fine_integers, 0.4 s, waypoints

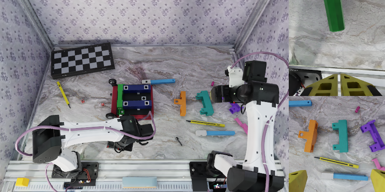R 240 -324 262, 50 6 -86, 7 -100 -3, 76. L 91 116 96, 14 30 -94, -11 -94 -31, 0. Camera -170 -2 953, 50 0 -86, 0 -100 0
24048,-32395,26195,-29847,-967,-8021,7573,9059,11631,9564,-28180,1884,-1703,0

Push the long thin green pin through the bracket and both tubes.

24192,-33409,25805,-30383,-308,-7607,7584,12125,11441,8137,-28236,378,-5393,0
